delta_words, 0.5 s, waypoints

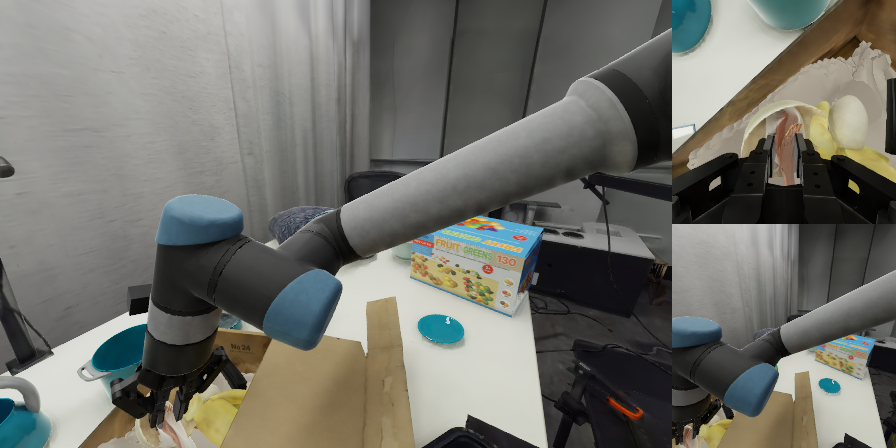R -234 354 266, -34 94 0, 70 25 66, 16. Camera 444, -1 33 94, 100 2 0

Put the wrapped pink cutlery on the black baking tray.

R up 4 tipaway 0 close 16
